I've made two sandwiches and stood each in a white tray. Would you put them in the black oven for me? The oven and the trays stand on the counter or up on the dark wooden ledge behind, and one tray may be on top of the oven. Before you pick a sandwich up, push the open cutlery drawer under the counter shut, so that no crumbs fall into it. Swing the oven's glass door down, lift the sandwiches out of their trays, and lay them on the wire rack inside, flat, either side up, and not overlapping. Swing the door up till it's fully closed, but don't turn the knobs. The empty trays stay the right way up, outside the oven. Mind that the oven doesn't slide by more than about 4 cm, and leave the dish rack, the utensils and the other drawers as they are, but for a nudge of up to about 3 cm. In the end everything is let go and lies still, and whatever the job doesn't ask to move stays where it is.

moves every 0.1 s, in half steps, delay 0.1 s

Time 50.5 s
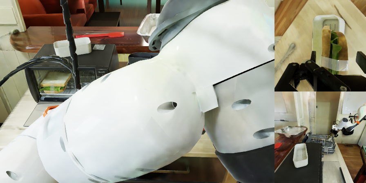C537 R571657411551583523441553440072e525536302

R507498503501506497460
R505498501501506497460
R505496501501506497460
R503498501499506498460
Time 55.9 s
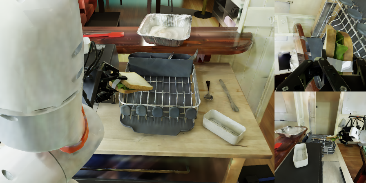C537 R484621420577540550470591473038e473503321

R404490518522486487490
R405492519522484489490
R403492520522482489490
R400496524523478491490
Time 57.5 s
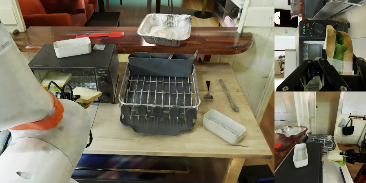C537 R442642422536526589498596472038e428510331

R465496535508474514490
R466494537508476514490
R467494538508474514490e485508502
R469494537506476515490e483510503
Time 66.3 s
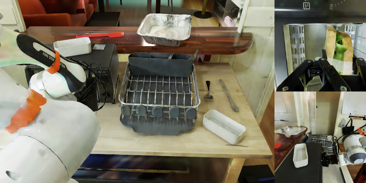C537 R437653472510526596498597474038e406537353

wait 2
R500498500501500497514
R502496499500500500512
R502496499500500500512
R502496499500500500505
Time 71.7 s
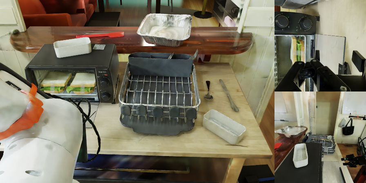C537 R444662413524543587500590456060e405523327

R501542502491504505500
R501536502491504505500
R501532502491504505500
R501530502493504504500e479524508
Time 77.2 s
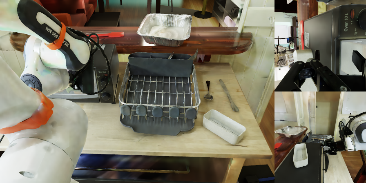C537 R446629460524538589496592461060e423513335

R494502513
R495502512
R494502510
R494502510
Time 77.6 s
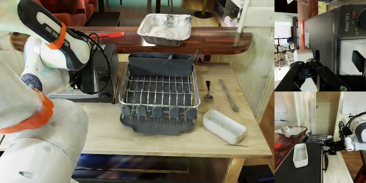C537 R446629461524538589497592462060e423514336

R495502508
R498502504
hold
hold
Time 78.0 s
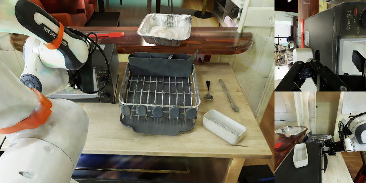C537 R446629462524538589499592461060e421515336

hold
R501496502
R501496502
R501496502
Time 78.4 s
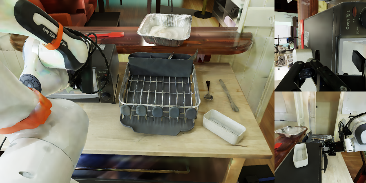C537 R446629462525538589498592461060e420515336

R501496502
R501496502
R501496502
R500474477
R499450452
R499432431
R494450422
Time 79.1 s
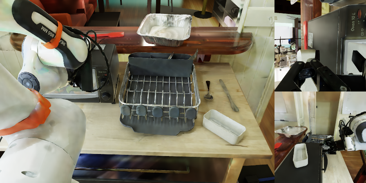C537 R446624461526535590499593464060e422514332

R492472400490496503500
R495502410489496504500
R497514428489498502500
R495524449492498498500
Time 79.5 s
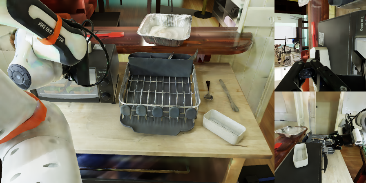C537 R446614454525535590497594465060e428508321

R501528462492498498500
R506526466493500497500
R508526470493500497500
R505526469493498497500
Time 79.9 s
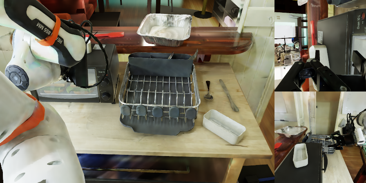C537 R445614452525535590497593464060e429507318

R503522473493498497500
R501514483
R500506493
hold
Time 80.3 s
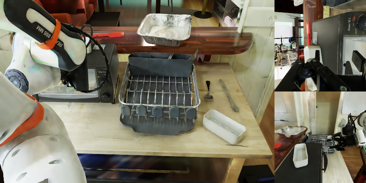C537 R446617448525538589498592462060e429507317

hold
hold
hold
hold
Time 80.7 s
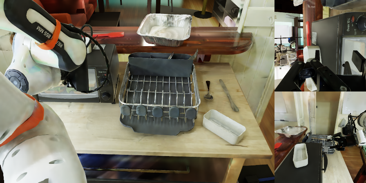C537 R446617448525538589498592461060e429507317

hold
hold
hold
hold
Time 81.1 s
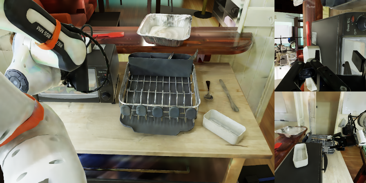C537 R446617448525538589498592461060e429507317

hold
hold
hold
hold
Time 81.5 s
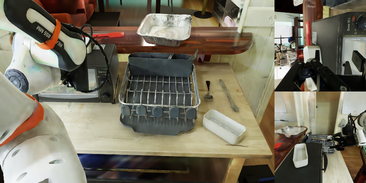C537 R446617448525538589498592462060e429507317

hold
hold
hold
hold
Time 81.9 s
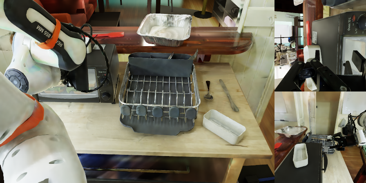C537 R445617448524538589498592461060e429507317

done
